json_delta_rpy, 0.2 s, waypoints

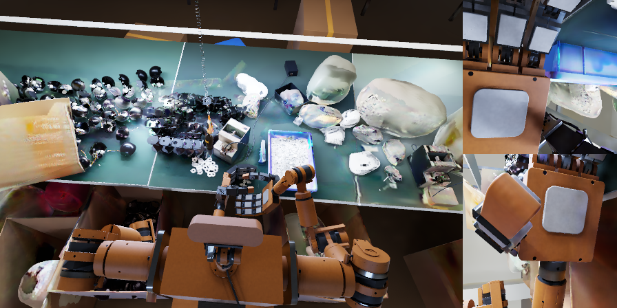R 424 -55 105, 18 94 30, 76 -32 56, 114, tips -130 -32 146, -225 -161 110, -204 -195 105, -175 -220 94. L 419 -95 115, -22 -96 15, 59 -26 -76, 111, tips -132 43 140, -203 167 113, -179 197 109, -149 221 100. Camera -100 -12 1269, 52 2 -86, 8 -100 2

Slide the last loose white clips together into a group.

{"right": {"position": {"x": 1.9, "y": -0.6, "z": 0.1}, "rotation": {"roll": 0.2, "pitch": -0.2, "yaw": -0.4}, "thumb": {"thumb_x": -0.6, "thumb_y": -0.2, "thumb_z": -0.2}, "index": {"index_x": -0.1, "index_y": 0.0, "index_z": -0.2}, "middle": {"middle_x": 0.6, "middle_y": 0.4, "middle_z": 0.5}, "ring": {"ring_x": 0.5, "ring_y": 0.3, "ring_z": 0.4}}, "left": {"position": {"x": -10.8, "y": -0.6, "z": -1.2}, "rotation": {"roll": -0.2, "pitch": -0.6, "yaw": -0.5}, "grip": 0.91, "thumb": {"thumb_x": -0.1, "thumb_y": 0.1, "thumb_z": -0.1}, "index": {"index_x": -0.1, "index_y": 0.0, "index_z": -0.4}, "middle": {"middle_x": 0.1, "middle_y": -0.1, "middle_z": -0.1}, "ring": {"ring_x": 0.2, "ring_y": -0.2, "ring_z": 0.1}}}
